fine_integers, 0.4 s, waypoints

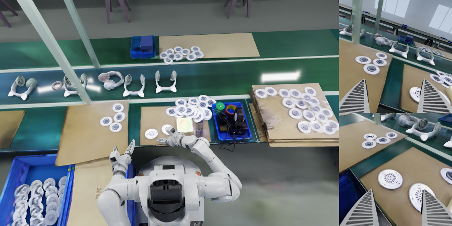R 452 32 99, 51 54 -67, 74 -68 2, 103. L 352 276 186, 92 4 -39, 16 -94 28, 119. Camera -194 -31 1414, 53 1 -85, -2 -100 -3
45248,3242,9917,-23867,-10609,-10812,10253,35175,27630,18564,24640,4478,16428,11906

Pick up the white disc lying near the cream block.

49082,9953,7846,-22859,-12946,-9095,9720,35175,27629,18563,24640,4478,16428,11878
